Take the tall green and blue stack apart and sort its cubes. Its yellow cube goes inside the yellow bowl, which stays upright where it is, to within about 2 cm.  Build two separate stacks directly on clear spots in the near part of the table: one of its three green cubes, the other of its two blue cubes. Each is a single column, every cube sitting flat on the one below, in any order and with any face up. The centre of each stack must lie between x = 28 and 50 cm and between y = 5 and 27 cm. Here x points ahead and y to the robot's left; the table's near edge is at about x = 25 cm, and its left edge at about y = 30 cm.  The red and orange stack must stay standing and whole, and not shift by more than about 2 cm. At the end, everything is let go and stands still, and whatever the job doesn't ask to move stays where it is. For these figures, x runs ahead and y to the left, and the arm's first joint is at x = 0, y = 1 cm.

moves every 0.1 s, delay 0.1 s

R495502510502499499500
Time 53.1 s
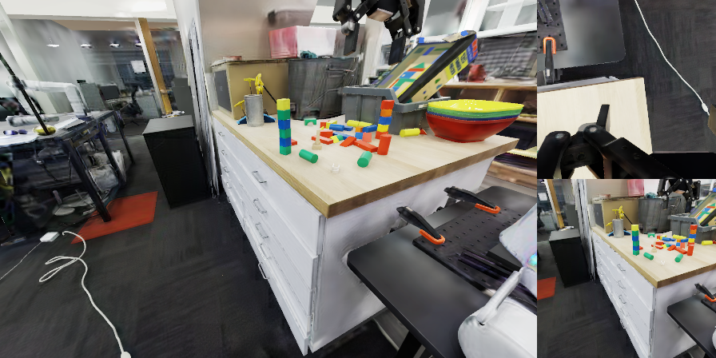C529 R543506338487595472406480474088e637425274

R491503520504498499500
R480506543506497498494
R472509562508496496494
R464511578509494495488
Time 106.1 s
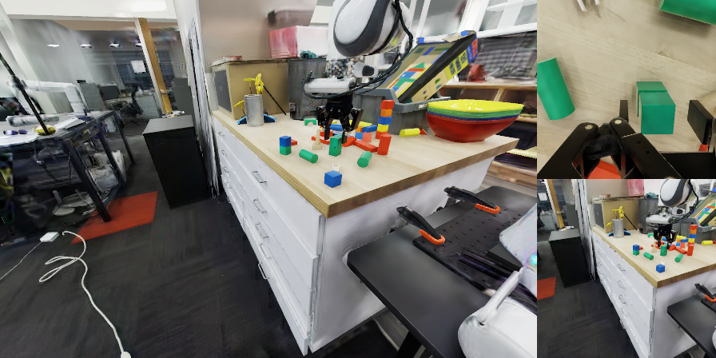C529 R552557399500600500433500575057e607421322

hold
hold
hold
R501489499
R501479500
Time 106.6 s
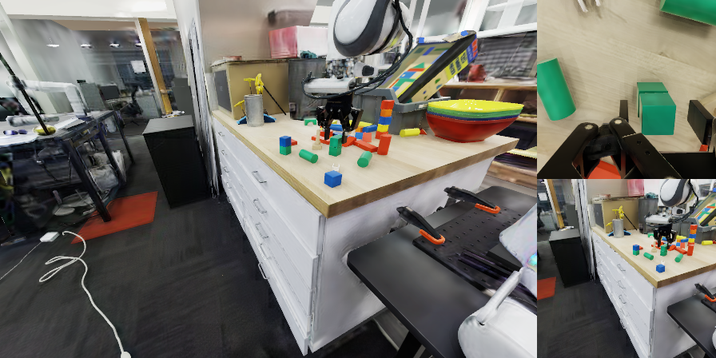C529 R552557399500600500433501575057e608421321

R498466500
R496455500
R476460503
R457468506
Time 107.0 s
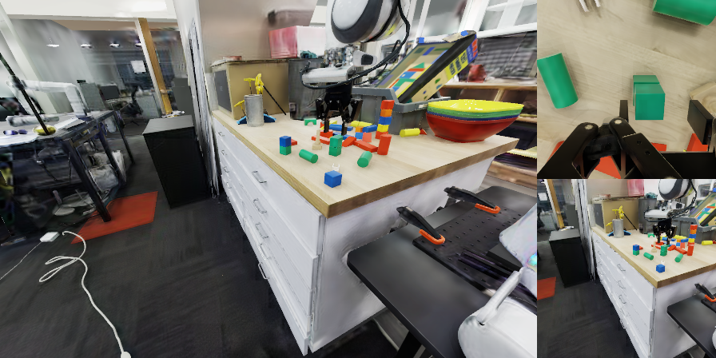C529 R550548400501600500433501575057e608421319

R436483510
R423494514
R419507519
R420516522
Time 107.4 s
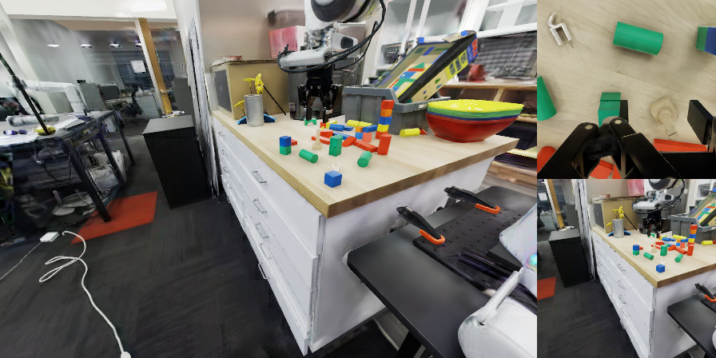C529 R531541402500600502433499574057e604423323

R436523521
R450526518
R470524514
R483520509
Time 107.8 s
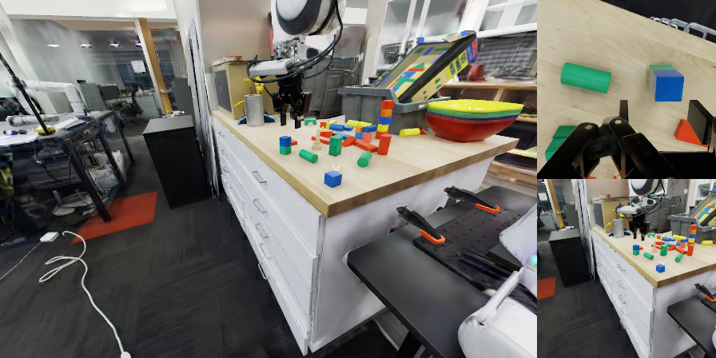C529 R514547406500600501433500575057e595428333

R491512506
R495506503
R496502502
R497500501
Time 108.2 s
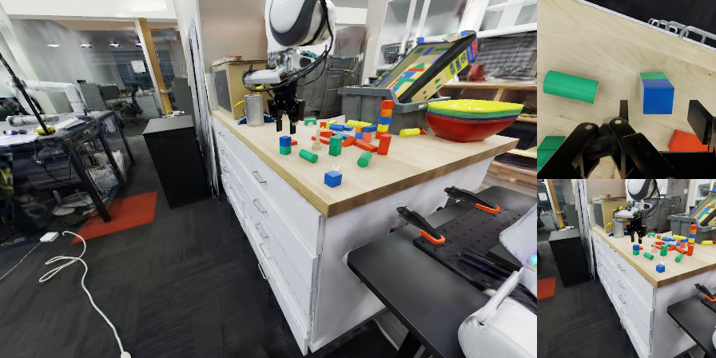C529 R513550407501600500434501575057e592431336

R497501501
R498501500
R498502500
R499502500
R499502501
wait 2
